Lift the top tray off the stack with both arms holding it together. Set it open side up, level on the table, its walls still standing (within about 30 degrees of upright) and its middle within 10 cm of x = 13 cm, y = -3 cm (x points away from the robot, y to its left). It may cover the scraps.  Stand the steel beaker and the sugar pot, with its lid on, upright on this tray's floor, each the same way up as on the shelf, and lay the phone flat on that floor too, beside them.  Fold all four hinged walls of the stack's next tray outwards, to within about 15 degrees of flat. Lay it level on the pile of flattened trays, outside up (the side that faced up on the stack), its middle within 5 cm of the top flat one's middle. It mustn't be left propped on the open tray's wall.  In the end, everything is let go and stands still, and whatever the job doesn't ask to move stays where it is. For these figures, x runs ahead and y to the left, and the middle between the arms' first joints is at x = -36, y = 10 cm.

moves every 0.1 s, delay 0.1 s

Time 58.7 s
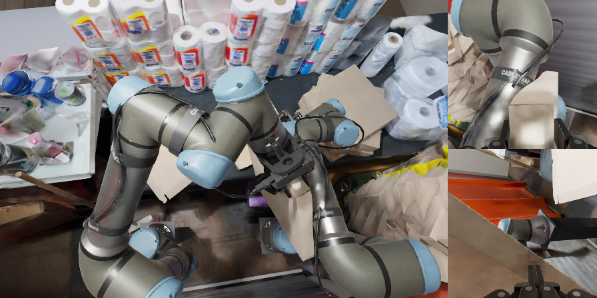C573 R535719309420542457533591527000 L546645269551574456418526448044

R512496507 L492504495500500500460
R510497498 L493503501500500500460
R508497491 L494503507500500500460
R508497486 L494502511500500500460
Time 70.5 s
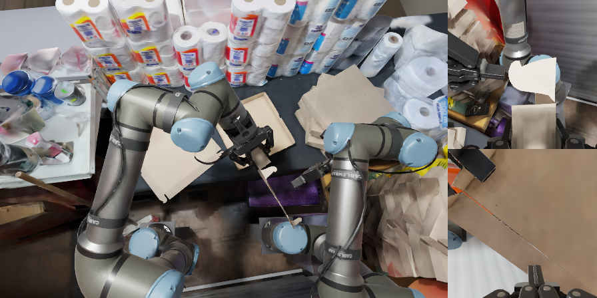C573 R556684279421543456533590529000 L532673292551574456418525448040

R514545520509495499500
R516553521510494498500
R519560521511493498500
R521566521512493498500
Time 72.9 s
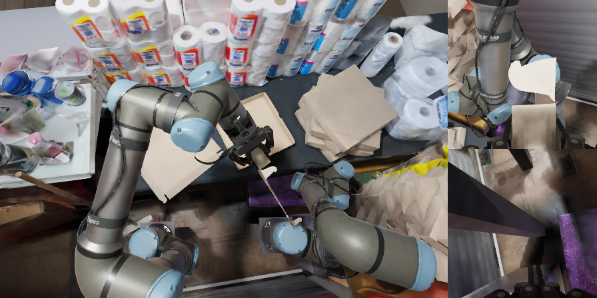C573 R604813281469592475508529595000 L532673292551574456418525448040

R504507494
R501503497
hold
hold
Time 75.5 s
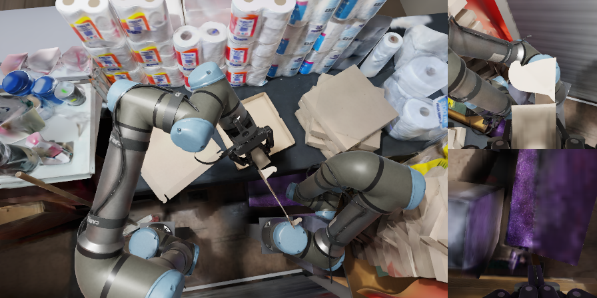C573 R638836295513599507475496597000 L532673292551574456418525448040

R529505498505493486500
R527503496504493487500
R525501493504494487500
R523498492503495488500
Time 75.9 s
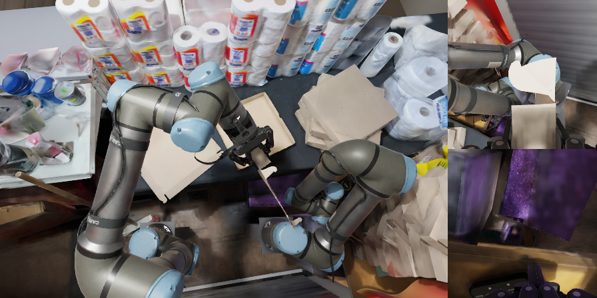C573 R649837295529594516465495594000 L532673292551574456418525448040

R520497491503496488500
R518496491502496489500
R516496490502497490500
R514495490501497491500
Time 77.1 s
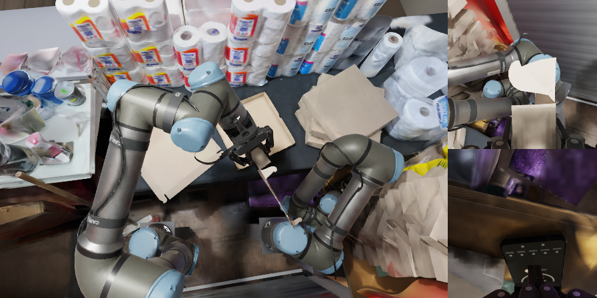C573 R661834289550583525456500590000 L532673292551574456418525448040

hold
L497496498502500503490
L490485495508500510490
L480470492515499518490
L473458492520497522490
L472457495520495520490
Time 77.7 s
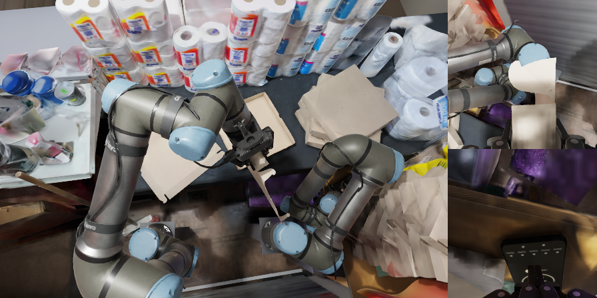C573 R661834289550583524456500590000 L527666290540585466416519450040

L480468498514495514490
L490485500507497506490
L498497500
hold
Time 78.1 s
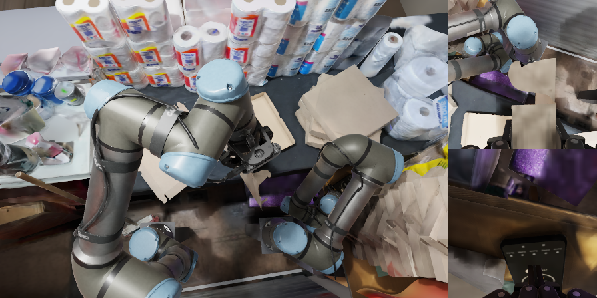C573 R661834289550583524456500590000 L520656289527595482415514449040

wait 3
L499506503499500502490
L495525513497500508490
L489552525494500516490
L483578535491500524490
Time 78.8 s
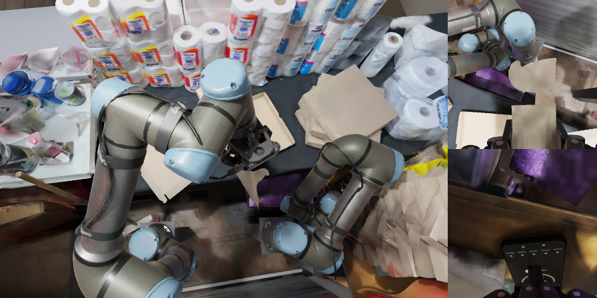C573 R661834289550583524456500590000 L519662292521596480415508448040

L475597538489502530490
L467610537489504535490
L459616533488507538490
L453615527488510540490
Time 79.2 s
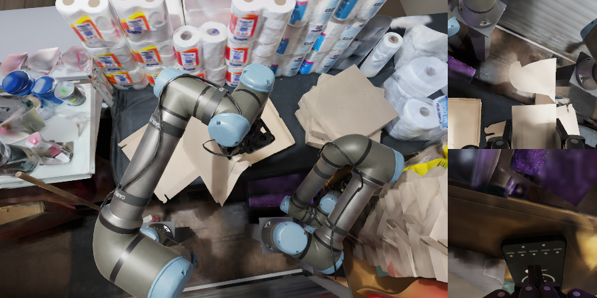C573 R661834289550583524456500590000 L510697305483593468418469453040

L449608522488514540490
L449599516490516538490
L451587512491517534490
L456572507492517530490
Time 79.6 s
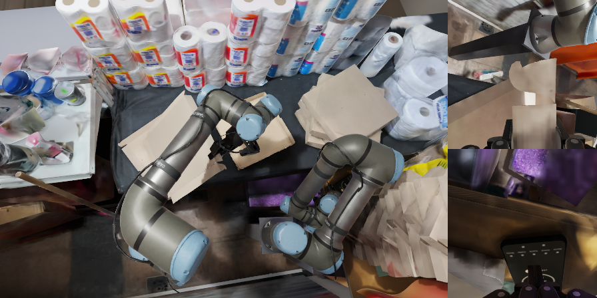C573 R661834289550583524456500590000 L491736313436568464438427473040

L464557505492516524490
L473541503494513518490
L484525502496508511490
L493511501498504505490
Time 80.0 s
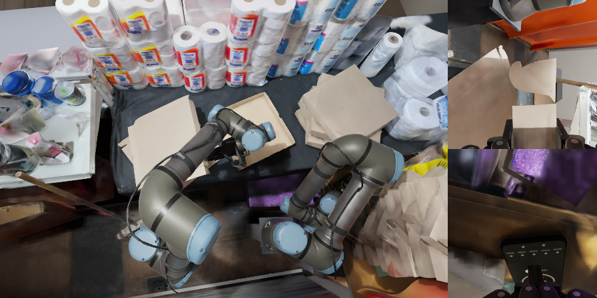C573 R661834289550583524456500590000 L479756314414543473458410490040

L499503501
hold
hold
hold
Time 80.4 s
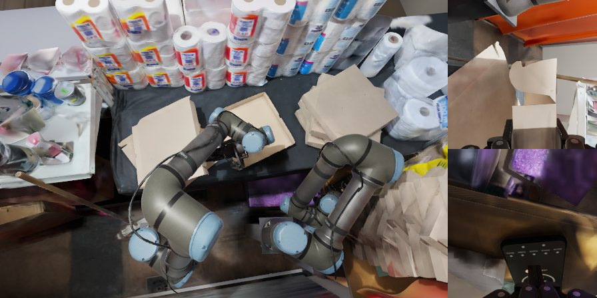C573 R661834289550583524456500590000 L478757315412541474460409491040

hold
hold
R500500500500500500540 L500507500
R500500500500500500540 L500512500
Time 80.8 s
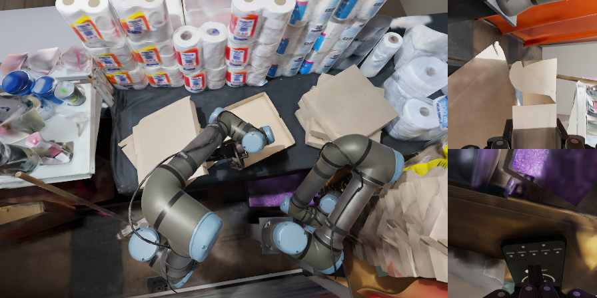C573 R661834289550583524456500590001 L478758315412540474460409492040

R500500500500500500540 L499517500
R500500500500500500540 L499517500
R500500500500500500540 L499517500
R500500500500500500540 L500517500
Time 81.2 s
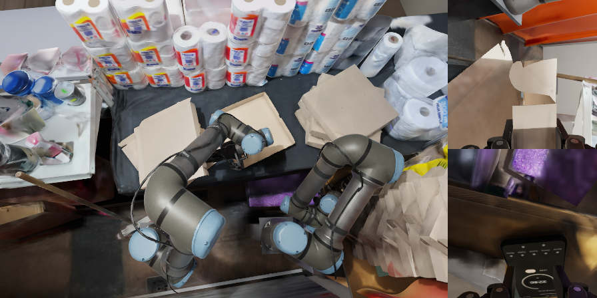C573 R661834289550583524456500590047 L478763315412540474460409492040

R500500500500500500534 L500517499
R500500500500500500522 L500517499
R500500500500500500509 L502516500501500498490
L505516501501500496490
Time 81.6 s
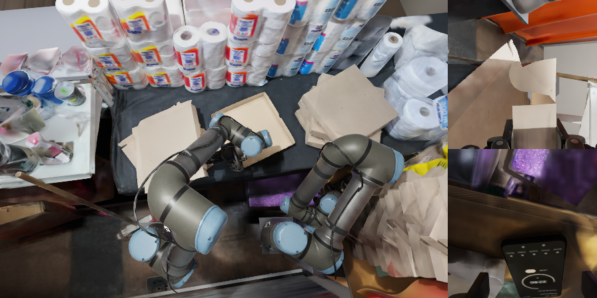C573 R661834289550583524456500590087 L478769315412541475460409492040

L507516501501500495490
L504510500500500497490
L504510500500500497490
L504512500501500496490
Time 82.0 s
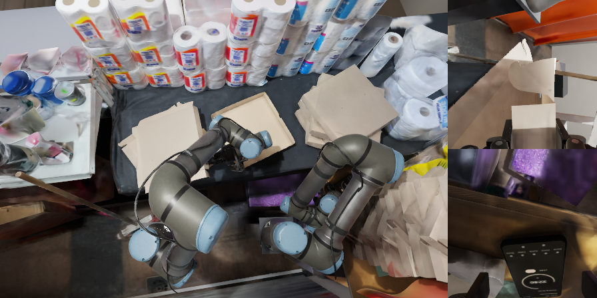C573 R661834289550583524456500590087 L480774315414545475456411491041

L506517501501500495490
L505515500501499496490
L505515501501499496490
L505515500501500495490
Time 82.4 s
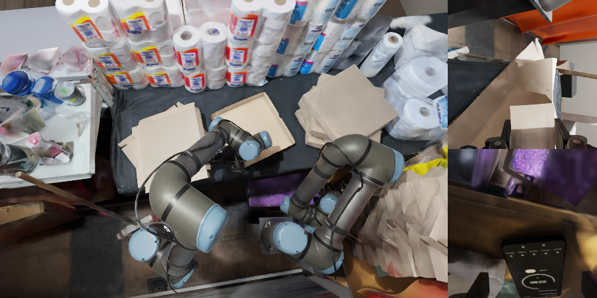C573 R661834289550583524456500590087 L482779316417550476451413489043

L505517500501500494490
L504515500501500495490
L504514501501500495490
L504515501501500495490
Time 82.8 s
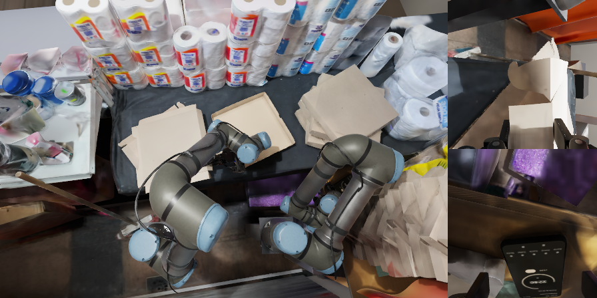C573 R661834289550583524456500590087 L483784316420555476446417488045

L504516500501500495490
L503512500501499497490
L502510500500499497490
L501509500500500497490
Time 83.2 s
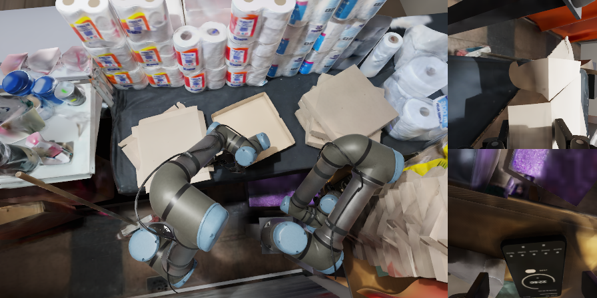C573 R661834289550583524456500590087 L485789316423560477442420487046

L501507500500500498514
L500503499500500499506
L500499500500500500506
hold
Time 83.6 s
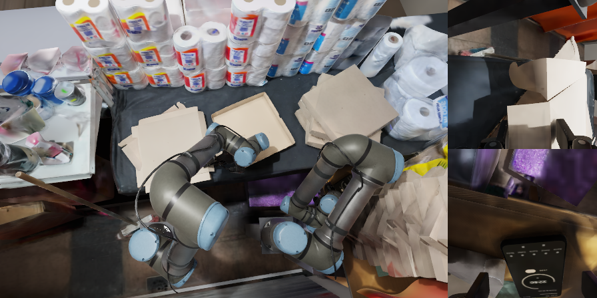C573 R661834289550583524456500590087 L485791316424561477440421487052

L505497501
L511495503
L516494504
L516495503
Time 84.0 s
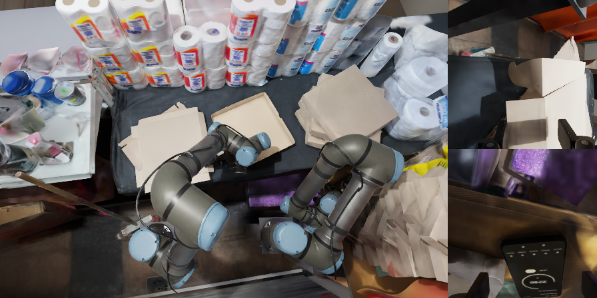C573 R661834289550583524456500590087 L487790317424561477440421487053

L516496503
L510497502
L506497501501499494460
L504496500503499489460
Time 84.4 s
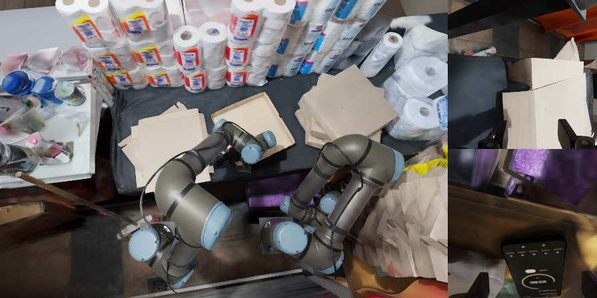C573 R661834289550583524456500590087 L492789318425562477439421487053

L505494501504500485460
L505494501503500485463
L505494501503500485478
L505494501503500485487
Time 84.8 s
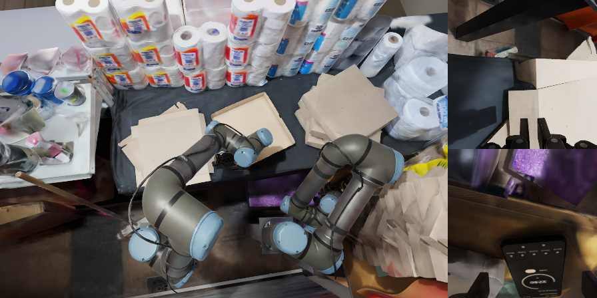C573 R661834289550583524456500590087 L494787318437575480427434484007

L498497502502500490500
L490501502501500496500
L484503502
L483503502
